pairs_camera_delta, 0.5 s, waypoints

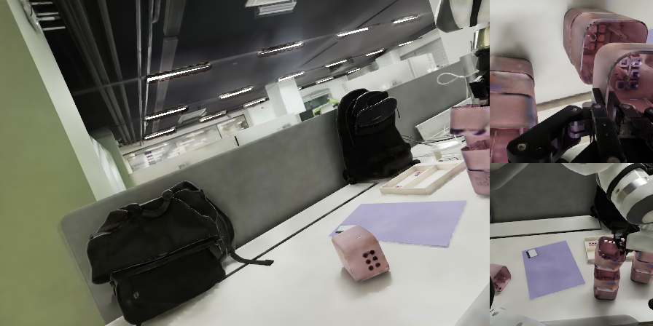R 715 -162 712, 9 98 20, -95 14 -26, 4. Camera 399, -36 -93 -7

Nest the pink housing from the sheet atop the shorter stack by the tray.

position x=+3 y=+10 z=-3 rotation rx=-0.2 ry=+0.1 rz=+0.2 grip=-4
